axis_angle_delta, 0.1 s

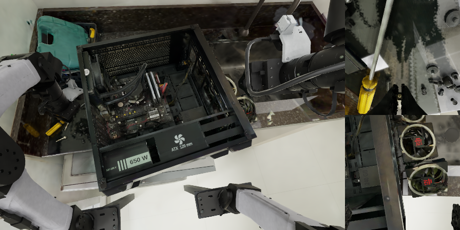R 277 -274 299, 44 2 -90, 1 -100 -2, 94. L 343 290 39, -17 13 -98, -45 -89 -4, 6. Camera 95 -13 613, 36 -12 -93, -14 -99 7

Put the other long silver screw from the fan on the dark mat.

right position: 0.0 0.0 0.0
left position: -0.3 -0.5 -1.5; rotation: -0.81 0.59 0.00 2.3; gripper: 0.1
